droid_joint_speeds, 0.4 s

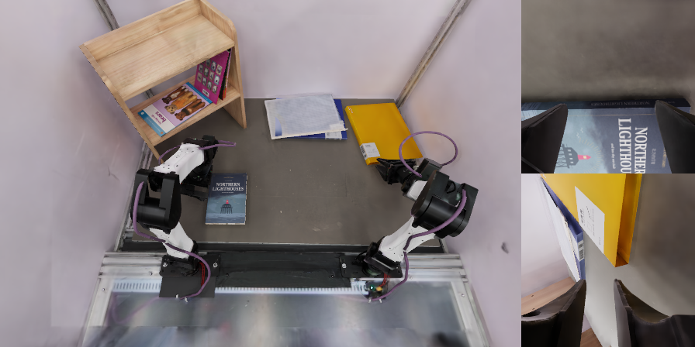R joints -33 98 36 25 -35 66, 379 -404 53, 85 13 -51, -51 -7 -86, 26. L joints -11 97 65 -64 -22 -101, 273 287 49, -4 39 -92, 100 -2 -5, 83. Camera -153 45 938, 48 2 -88, 1 -100 -2

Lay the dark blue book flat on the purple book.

[0.00, 0.00, 0.00, 0.00, 0.00, 0.00, 0.71, 0.03, 0.08, -0.16, 0.25, -0.01, 0.02, 0.06]
